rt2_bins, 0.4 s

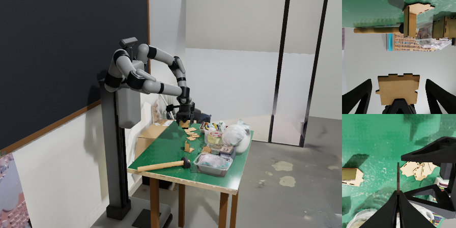R 360 -9 161, -9 32 -94, -18 93 33, 2. L 351 21 123, 23 -92 -32, 97 25 -1, 66. Camera 873 -1652 832, -32 88 -34, 94 34 0

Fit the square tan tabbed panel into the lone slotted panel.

0 134 120 124 123 132 95 255 122 144 132 131 142 144 35
